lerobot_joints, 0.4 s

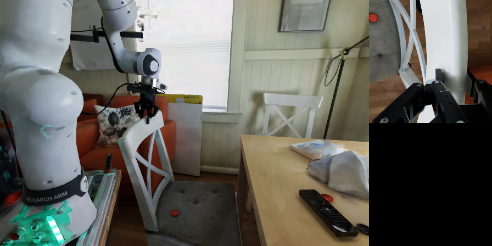R joints 43 14 21 -124 4 130 1, 204 482 144, -19 -6 -98, -87 48 14, 33. Camera 233 -433 419, 18 93 -31, 98 -19 -1
{"j1.pos": 43.3, "j2.pos": 14.3, "j3.pos": 21.0, "j4.pos": -124.5, "j5.pos": 3.8, "j6.pos": 129.9, "j7.pos": 0.5, "grip.pos": 38}

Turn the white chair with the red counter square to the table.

{"j1.pos": 43.5, "j2.pos": 15.5, "j3.pos": 21.0, "j4.pos": -122.8, "j5.pos": 3.7, "j6.pos": 129.8, "j7.pos": 1.3, "grip.pos": 0}
